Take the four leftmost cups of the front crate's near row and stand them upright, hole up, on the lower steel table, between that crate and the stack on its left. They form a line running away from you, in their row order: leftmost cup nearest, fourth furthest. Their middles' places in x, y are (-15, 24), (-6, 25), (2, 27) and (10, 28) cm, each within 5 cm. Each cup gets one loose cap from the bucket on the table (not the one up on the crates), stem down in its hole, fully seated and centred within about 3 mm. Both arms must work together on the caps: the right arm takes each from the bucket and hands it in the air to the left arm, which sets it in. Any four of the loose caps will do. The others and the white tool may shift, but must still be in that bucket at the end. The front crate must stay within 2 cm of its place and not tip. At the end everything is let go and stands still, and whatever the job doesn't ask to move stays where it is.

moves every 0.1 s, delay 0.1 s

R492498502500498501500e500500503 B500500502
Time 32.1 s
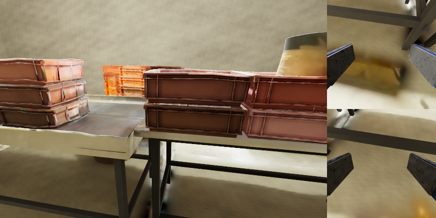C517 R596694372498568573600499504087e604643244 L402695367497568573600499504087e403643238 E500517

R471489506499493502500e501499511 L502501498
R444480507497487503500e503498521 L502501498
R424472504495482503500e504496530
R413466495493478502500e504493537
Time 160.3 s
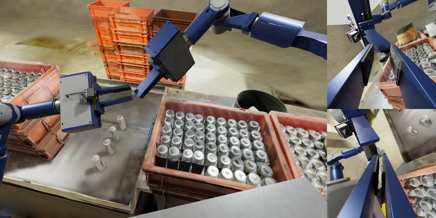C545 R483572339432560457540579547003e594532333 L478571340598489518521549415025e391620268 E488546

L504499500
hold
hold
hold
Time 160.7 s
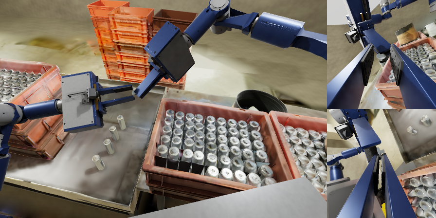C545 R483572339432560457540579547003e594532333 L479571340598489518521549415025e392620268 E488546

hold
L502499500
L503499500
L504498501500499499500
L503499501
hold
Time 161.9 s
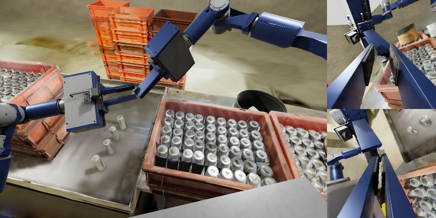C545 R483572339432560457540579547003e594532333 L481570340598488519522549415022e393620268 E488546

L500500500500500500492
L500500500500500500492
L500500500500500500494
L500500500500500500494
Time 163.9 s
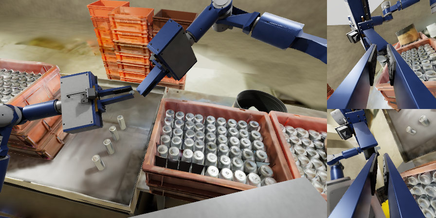C545 R484572340433560457541579546008e594535334 L479570340597488519522548415014e392620268 E488546

hold
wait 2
L494513517496495500500e501502497
L475551560484483500500e503508489
L449604595471470501500e505515479
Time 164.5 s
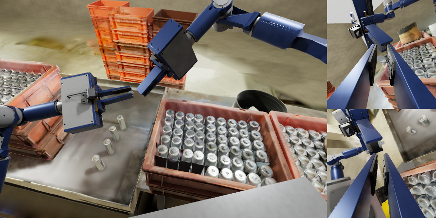C545 R485572340433560457541579546008e594535334 L476576346596489526528543414014e392621266 E488546

L464575559480480501500e503510485
L451599548478478503500e504511481
L423651554469468506500e507515474
L450602526481480505500e504510482
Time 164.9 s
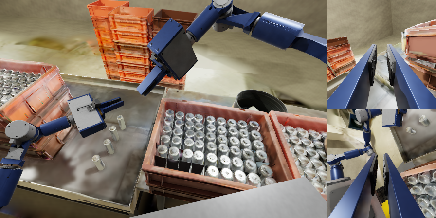C545 R485571340432560457541579546008e594535334 L453621376578509562561513422014e394626259 E488546

L460582506486485504500e504508485
L460577502486486504500e504506487
L479545497492493502500e502504492
L497505501
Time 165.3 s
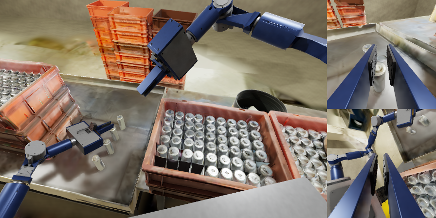C545 R485571340433560457541579546008e594535334 L435657380561530573577501436014e395630252 E488546

hold
hold
hold
L499501501
L499503502
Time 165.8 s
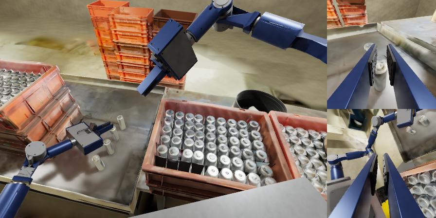C545 R485571340433560457541579546008e594535334 L434657380561529574577501436014e396630252 E488546

L500504502
L500503502
L499503502
L499503502
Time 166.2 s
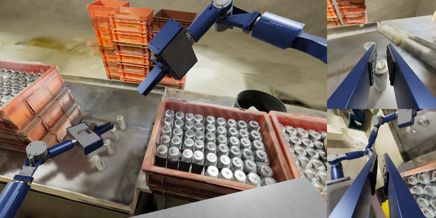C545 R485571340433560457541579546008e594535334 L434659381561529574577501436014e396630252 E488546

L499503502
hold
hold
hold
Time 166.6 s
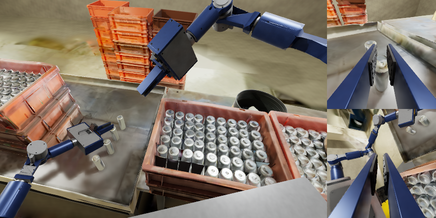C545 R485571340433560457541579546008e594535334 L434660381561529574577501436014e396629253 E488546

hold
L500502501
L501503501
L501503501
L501504501
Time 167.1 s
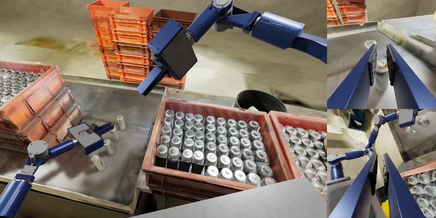C545 R485571340433560457541579546008e594535334 L434661382561529574577501436014e396629254 E488546

L501504501
L500503501
L500502501
L501503501
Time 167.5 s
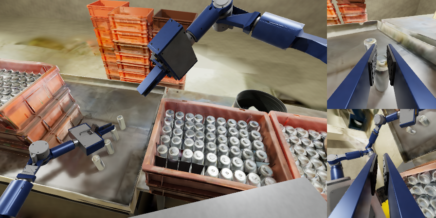C545 R485571340433560457541579546008e594535334 L434662382561529574577501436014e396629254 E488546

L500502500
L500500500
hold
hold
R500500500500500500508 L500500500500500500514
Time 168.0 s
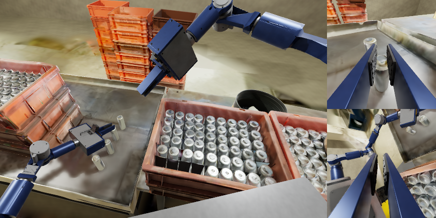C545 R485571340433560457541579546008e594535334 L434663382561529574577500436014e396629255 E488546

R500500500500500500508 L500500500500500500510
L500498500
L500496500
L500496500
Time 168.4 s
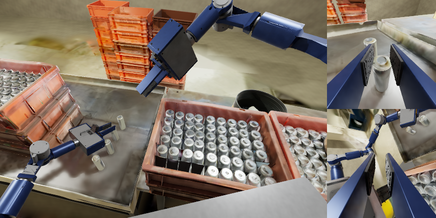C545 R485571340433560457541579546015e594535334 L434662382561529574577500436025e396629255 E488546

L500496500
Re501506502 L500496500
Re501506502 L500496500
L500496500
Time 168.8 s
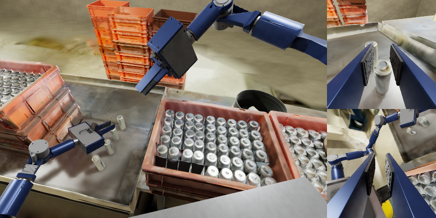C545 R484571340432560458541579547015e594535334 L434660383561529574577500437025e396629254 E488546

L500498500
hold
hold
hold
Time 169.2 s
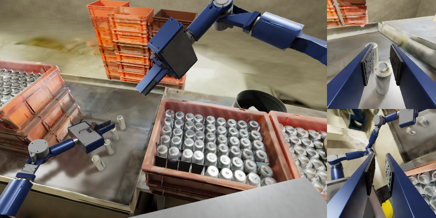C545 R485571340432560458541579547015e594535334 L434659383561529574577500437025e396629254 E488546

hold
hold
R506504507499503498500e504500500
R524516526496511493500e514499499
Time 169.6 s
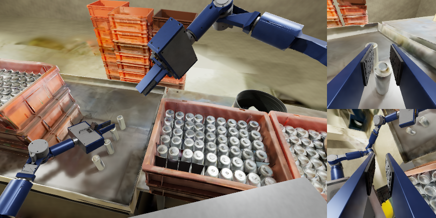C545 R485571341432560458541578546015e596536334 L434659383561529574577500437025e396629254 E488546

R550531549492521485500e527498496
R576542565489530480500e536496493
R601547571486537478500e545495489
R625549568483543476500e550496485
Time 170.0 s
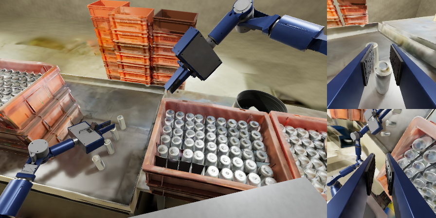C545 R510586362436571472571569514015e607535332 L434659383561529574577500437025e396629254 E488546

R636547554482546477500e550497481
R643544538483546479500e550497477
R637537520484543482500e544498476
R620529505486538485500e536499477
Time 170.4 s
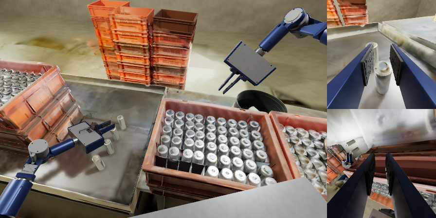C545 R568606383450586491576538447015e627534324 L434659383561529574577500437025e396629254 E488546

R589519497489528490500e526500482
R553510496494516495500e515501490
R519504498498506498500e506500495
R503501499
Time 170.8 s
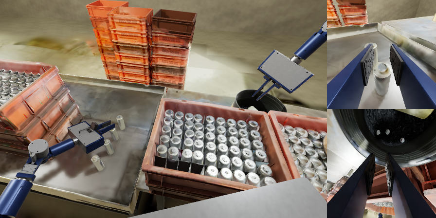C545 R601613383460592495555519419015e637534318 L435659383561529574577500437025e396629254 E488546

hold
hold
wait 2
R496520503e498508504
R489564506500501500500e496528512
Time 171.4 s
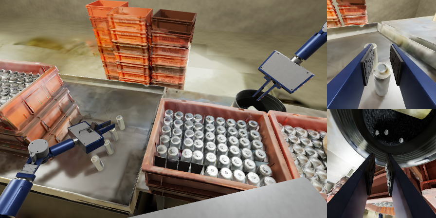C545 R601614383460591495555520419015e638535318 L434659383561529574577500437025e396629254 E488546

R486597501499502499500e496543514
R490579496e498536509
R496535495e500515503
R499507500
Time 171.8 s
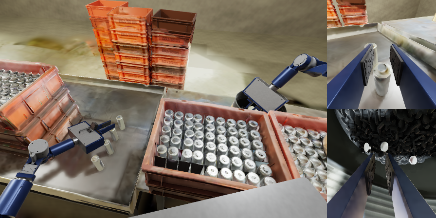C545 R596645383461592495554518418015e636547322 L434659383561529574577500437025e396629254 E488546

hold
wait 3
R500502500
R500504500
R500504500
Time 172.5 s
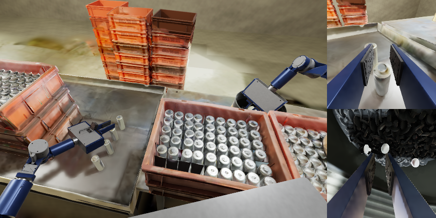C545 R596646384461592495553519418015e636548322 L434659383561529574577500437025e396629254 E488546

R500504500500501501500
R500504500
R500502500
hold
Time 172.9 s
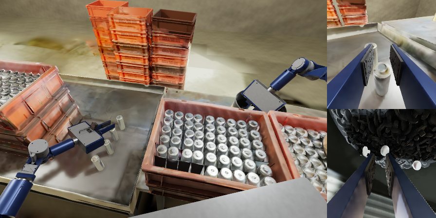C545 R596647384460592495553519417015e636549322 L434659383561529574577500437025e396629254 E488546

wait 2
R501501499
R501503498
R500503499
R500503500
R500502501
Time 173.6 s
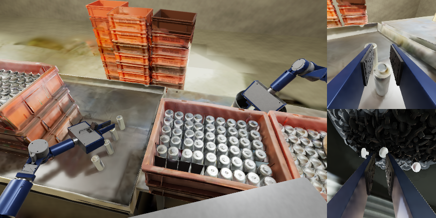C545 R596648383460592496553519417015e636550322 L434659383561529574577500437025e396629254 E488546

hold
hold
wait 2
R500500500500500499495
R500500500500500499495
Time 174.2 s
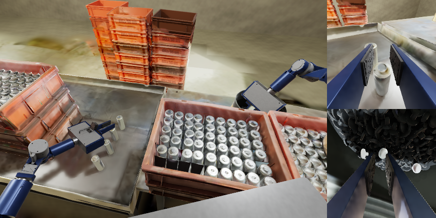C545 R596649383460592496553519417014e636550322 L434659383561529574577500437025e396629254 E488546

R499500500500500500495
R500500500500500500495
R500500500500500500495
R500500499500500500495
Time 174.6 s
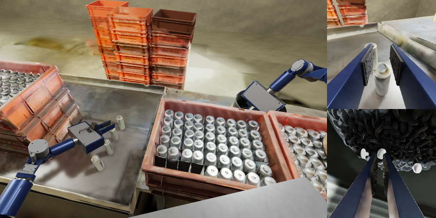C545 R596649384460592496552519417006e636550323 L434659383561529574577500437025e396629254 E488546

hold
hold
hold
R501500500500500500508
hold
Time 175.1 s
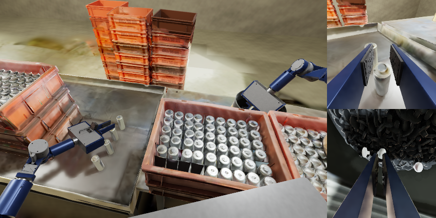C545 R596648384460591496553519417005e636550323 L434659383561529574577500437025e396629254 E488546

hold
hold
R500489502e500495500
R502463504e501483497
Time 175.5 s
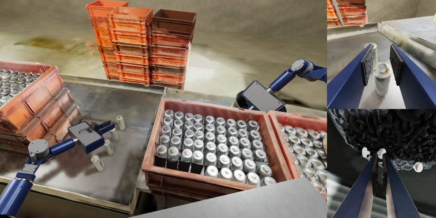C545 R596648383460592495553519417005e636548322 L434659383561529574577500437025e396629254 E488546

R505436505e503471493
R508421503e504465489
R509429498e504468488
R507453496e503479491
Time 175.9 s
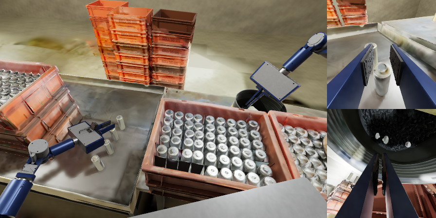C545 R598622384460591495553519417004e637539320 L434659383561529574577500437025e396629254 E488546

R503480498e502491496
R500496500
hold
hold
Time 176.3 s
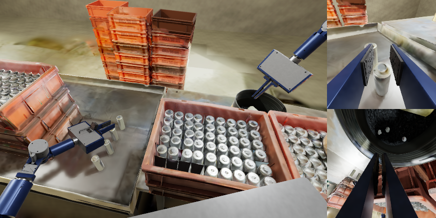C545 R599613384460591496553520417004e638534317 L434659383561529574577500437025e396629254 E488546

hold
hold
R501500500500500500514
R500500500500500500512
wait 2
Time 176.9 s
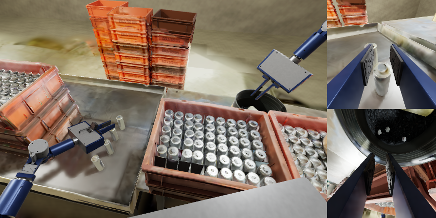C545 R599613384460591496553520417016e638534317 L434659383561529574577500437025e396629254 E488546

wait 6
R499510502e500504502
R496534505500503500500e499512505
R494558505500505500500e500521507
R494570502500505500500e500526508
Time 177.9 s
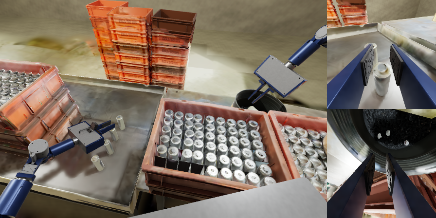C545 R599623385460592498550520416016e638537319 L434659383561529574577500437025e396629254 E488546

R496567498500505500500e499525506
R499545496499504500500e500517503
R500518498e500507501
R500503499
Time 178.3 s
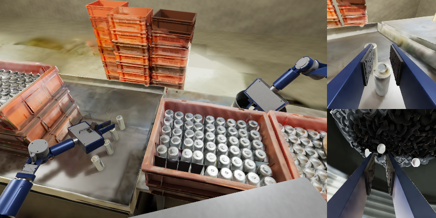C545 R598646384460592499545518413016e637546321 L434659383561529574577500437025e396629254 E488546

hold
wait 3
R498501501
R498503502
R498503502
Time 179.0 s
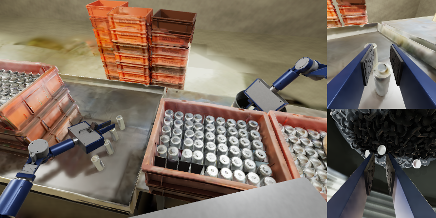C545 R597646385460592499545519412016e637546321 L434659383561529574577500437025e396629254 E488546

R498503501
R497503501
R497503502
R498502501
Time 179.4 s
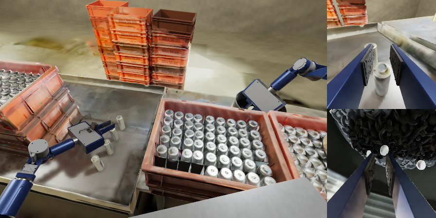C545 R596647386460592499545519412016e636547322 L434659383561529574577500437025e396629254 E488546

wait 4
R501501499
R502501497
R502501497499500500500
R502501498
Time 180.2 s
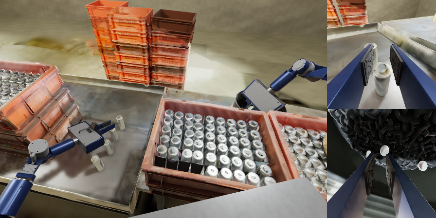C545 R596648385460592499545519412016e636547322 L434659383561529574577500437025e396629254 E488546

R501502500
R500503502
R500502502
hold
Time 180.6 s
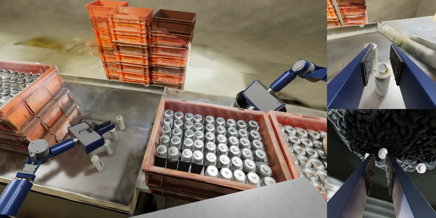C545 R597649386460592499544518412016e636548323 L434659383561529574577500437025e396629254 E488546

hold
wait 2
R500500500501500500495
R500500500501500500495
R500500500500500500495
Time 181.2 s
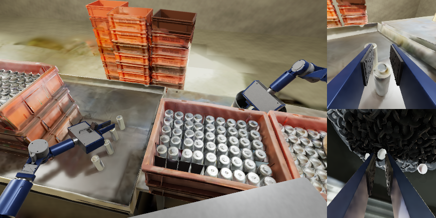C545 R596649385460592499545519412013e636548323 L434659383561529574577500437025e396629254 E488546

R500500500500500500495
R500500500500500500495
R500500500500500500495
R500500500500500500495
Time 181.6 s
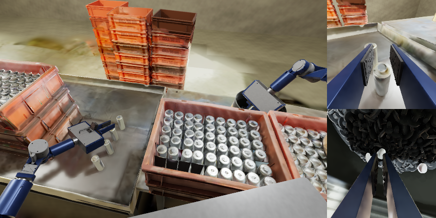C545 R596649386460591499544519412006e636548323 L434659383561529574577500437025e396629254 E488546

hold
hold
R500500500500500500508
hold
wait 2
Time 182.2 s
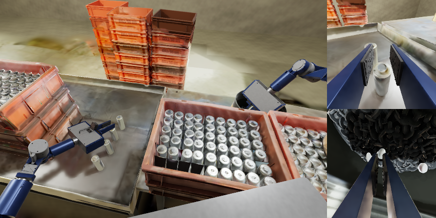C545 R596648386459591499544519412006e636548323 L434659383561529574577500437025e396629254 E488546

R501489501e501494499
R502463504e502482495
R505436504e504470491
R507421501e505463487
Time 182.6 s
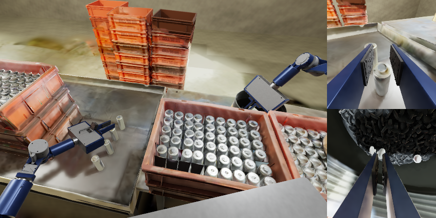C545 R597638386460592498545518413005e636544321 L434659383561529574577500437025e396629254 E488546

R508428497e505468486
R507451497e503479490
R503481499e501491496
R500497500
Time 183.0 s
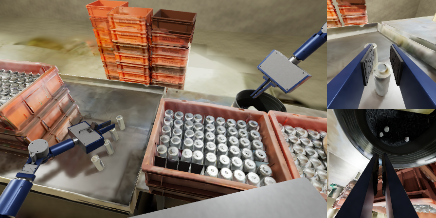C545 R600613386460591499545519413004e638532317 L434659383561529574577500437025e396629254 E488546

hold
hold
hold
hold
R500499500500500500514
